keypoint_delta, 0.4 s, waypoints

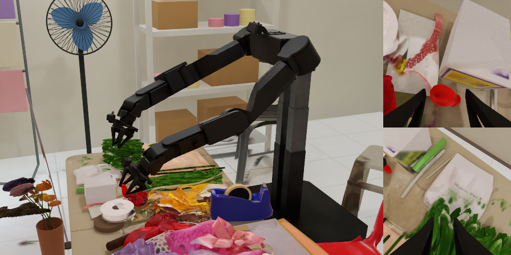R -302 696 1703, -36 83 -43, -79 -2 61, 27. L -244 784 1488, -69 70 -21, -50 -25 83, 54. Camera 821, 0 34 94, 100 0 0

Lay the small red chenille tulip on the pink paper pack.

R497497504482497511518499484 L501502501500501503505502495
